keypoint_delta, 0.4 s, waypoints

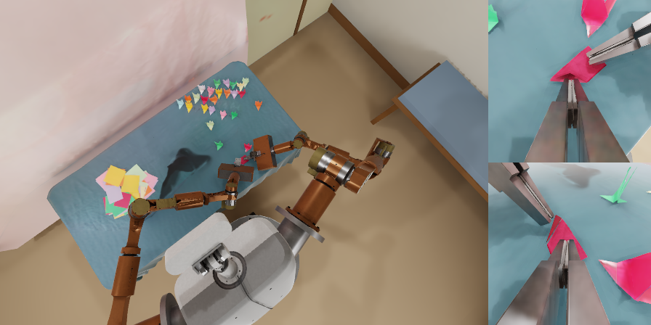R 18 1250 268, -81 57 -12, -15 -1 99, 0. L -21 1239 232, 9 88 48, 99 -3 -12, 0. Camera 1269, 0 98 19, 100 0 0

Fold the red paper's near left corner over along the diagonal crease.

R500500500502504498502504498 L502505501496494513496493513
